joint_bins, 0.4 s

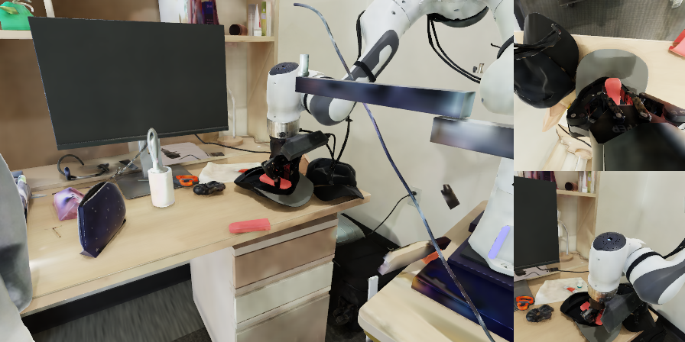R joints -43 44 59 -125 -76 130 74, 537 119 67, 15 -18 -97, 11 98 -17, 35. Camera -75 752 446, 70 -61 -37, -65 -76 0

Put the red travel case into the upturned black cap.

139 136 118 145 126 128 122 0
